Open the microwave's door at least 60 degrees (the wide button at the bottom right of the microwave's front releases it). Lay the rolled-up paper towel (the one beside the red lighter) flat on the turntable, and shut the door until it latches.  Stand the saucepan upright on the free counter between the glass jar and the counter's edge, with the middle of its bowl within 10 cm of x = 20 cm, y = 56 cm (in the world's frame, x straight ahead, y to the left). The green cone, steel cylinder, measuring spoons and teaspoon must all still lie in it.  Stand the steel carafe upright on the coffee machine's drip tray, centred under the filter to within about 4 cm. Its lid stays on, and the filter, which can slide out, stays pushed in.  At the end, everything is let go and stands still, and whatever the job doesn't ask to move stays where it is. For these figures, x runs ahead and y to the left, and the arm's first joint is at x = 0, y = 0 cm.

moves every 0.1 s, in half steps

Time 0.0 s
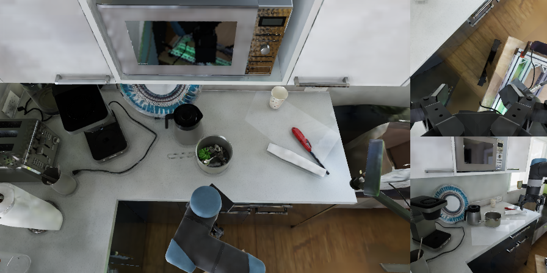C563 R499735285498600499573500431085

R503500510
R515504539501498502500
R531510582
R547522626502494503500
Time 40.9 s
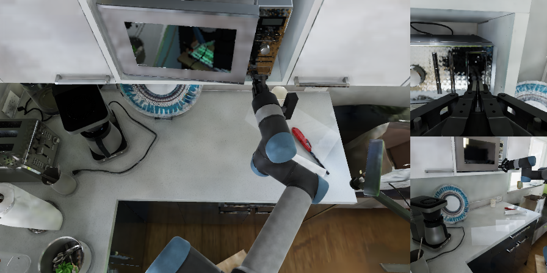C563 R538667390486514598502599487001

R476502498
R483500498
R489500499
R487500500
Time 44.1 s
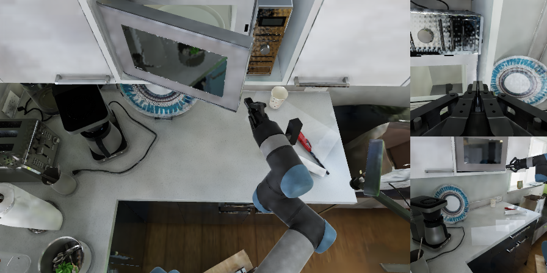C563 R532667364468519593506598482001

R512500531496486498499
R512500529499486498499
R511500527499486498499
R505500529497484500499
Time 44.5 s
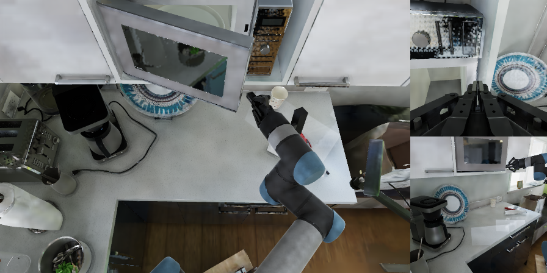C563 R534667369461520590508598481001

R501500530496480498499
R497500532496478498499
R499502521499484498499
R488502517499492498499
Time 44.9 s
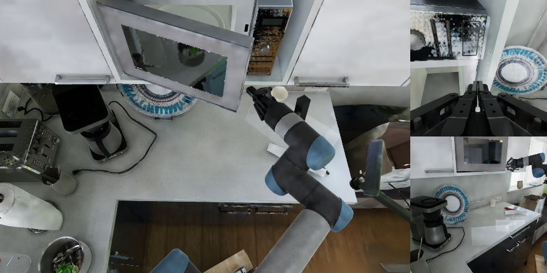C563 R534667374451522584511597480001

R477502513
R471500518498496497499
R477500513
R485500497
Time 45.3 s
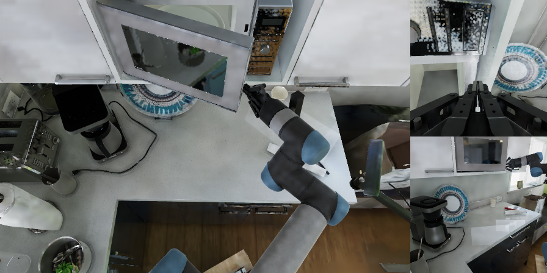C563 R530667376450524583512597479001

R487502480
R487502470500502500499
R488502469
R490500467
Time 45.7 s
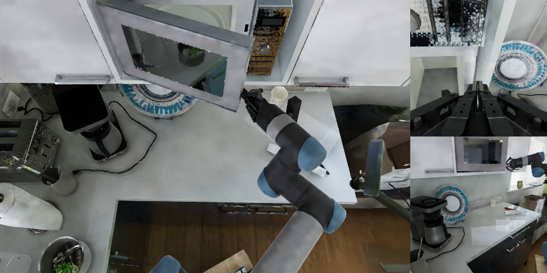C563 R528667371451524584512597479001

R490500467
R488500469
R489502470500502500499
R488500469500504500499
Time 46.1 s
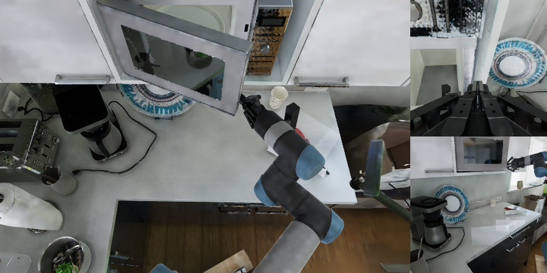C563 R526667366451524584512597479001

R488500469500506500499
R485500468
R487502470500506500499
R487500467
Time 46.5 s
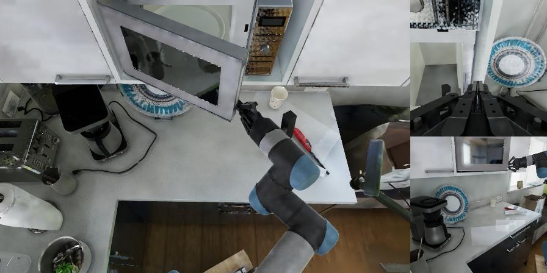C563 R523667361454524585511597479001

R488500469500506500499
R488500469500506500499
R488502471500506500499
R487502470500506500499
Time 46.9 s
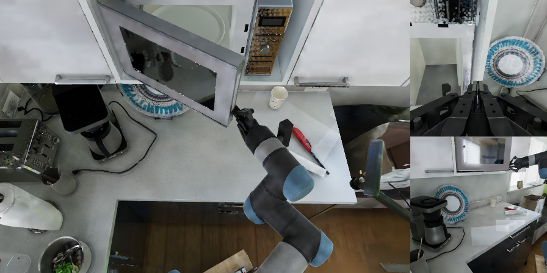C563 R521667355457524587511597478001

R485502471
R484502469500506500499
R485500471
R484500469500506500499
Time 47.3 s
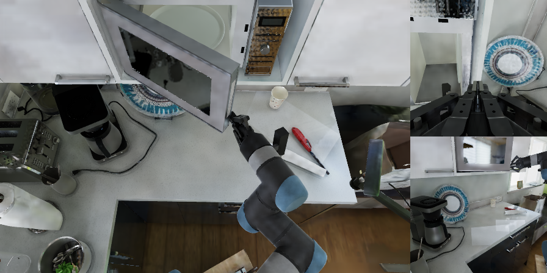C563 R518667350459524588510597478001

R484500472500506500499
R482502471500506500499
R485502474500506500499
R484502472
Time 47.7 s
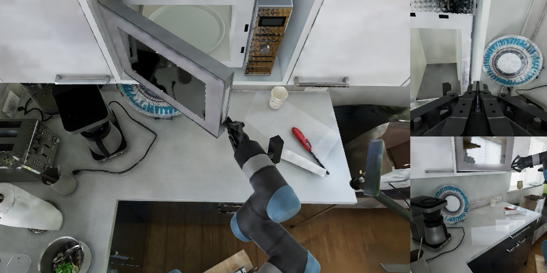C563 R515667345462524589509597478001

R482502474500506500499
R481502472500506500499
R482502474500506500499
R480502475500506500499
